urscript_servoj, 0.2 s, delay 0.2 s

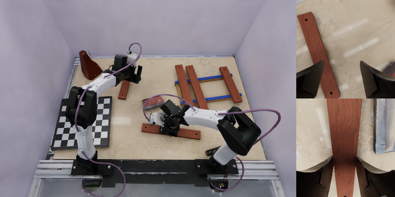R joints 46 91 45 -28 -11 -35, 188 -94 22, 6 34 -94, 99 -15 1, 46. L joints -19 115 85 -10 8 4, 500 109 111, 66 -38 -65, -47 -88 4, 77. Camera -159 -1 963, 51 2 -86, 0 -100 -3
servoj([0.7944, 1.5882, 0.7935, -0.4814, -0.1853, -0.6036]) # right
rq_move(120) # right
servoj([-0.3389, 2.0156, 1.4780, -0.1698, 0.1381, 0.0727]) # left
rq_move(31) # left

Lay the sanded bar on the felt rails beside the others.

servoj([0.7099, 1.4640, 1.0259, -0.9002, -0.2055, -0.6662]) # right
rq_move(251) # right
servoj([-0.2672, 2.2685, 1.8321, -0.4263, -0.0670, -0.0889]) # left
rq_move(33) # left
